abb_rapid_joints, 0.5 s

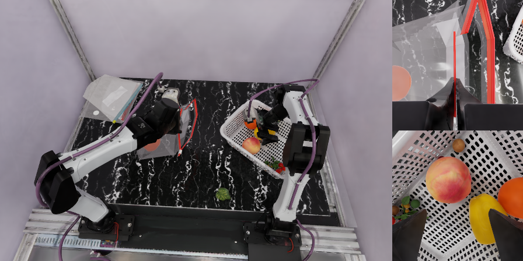R joints -4 116 99 -78 -29 -104, 376 -274 116, -6 48 -87, 99 16 2, 85. L joints -43 84 69 -24 -21 -27, 336 61 221, 78 -23 -58, -17 -97 16, 2. Camera -188 -42 967, 55 4 -83, 6 -100 0
T_ROB_R: MoveAbsJ [-3.6,116.3,98.8,-78.2,-28.6,-104.1], vmax, fine, tool0;
T_ROB_R: g_MoveTo 84.8;
T_ROB_L: MoveAbsJ [-42.6,84.2,69.4,-23.7,-20.7,-27.1], vmax, fine, tool0;
T_ROB_L: g_MoveTo 1.5;

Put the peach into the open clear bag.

T_ROB_R: MoveAbsJ [-4.7,116.7,98.4,-80.8,-28.7,-106.6], vmax, fine, tool0;
T_ROB_R: g_MoveTo 85.8;
T_ROB_L: MoveAbsJ [-42.6,84.6,69.7,-23.7,-20.8,-26.7], vmax, fine, tool0;
T_ROB_L: g_MoveTo 0.0;
